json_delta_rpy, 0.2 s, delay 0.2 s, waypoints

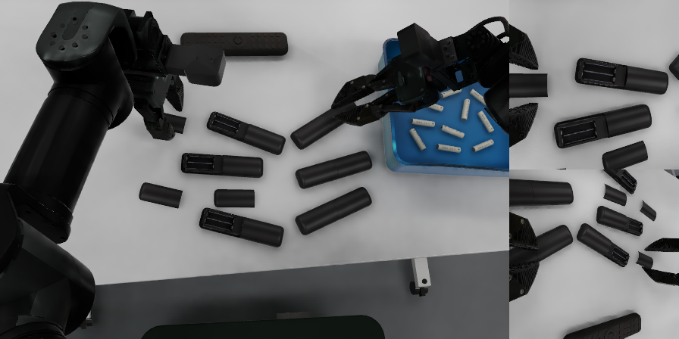R 540 -72 49, -3 67 -74, 100 4 0, 14. L 536 211 15, -8 -28 -96, -97 26 0, 43. Camera 161 220 872, 31 -16 -94, -6 -99 14

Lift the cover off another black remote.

{"right": {"position": {"x": -0.4, "y": -0.1, "z": 0.0}, "rotation": {"roll": -0.1, "pitch": 0.2, "yaw": 0.0}}, "left": {"position": {"x": -1.9, "y": -11.2, "z": 24.5}, "rotation": {"roll": 0.3, "pitch": -0.1, "yaw": 0.1}}}
